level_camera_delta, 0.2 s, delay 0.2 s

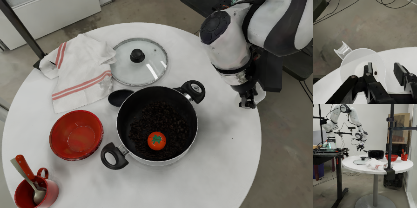R 314 574 311, 58 81 -7, -27 11 -96, 42. Camera 663, 0 89 46, 100 0 0

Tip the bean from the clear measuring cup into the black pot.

R502514499499499501499
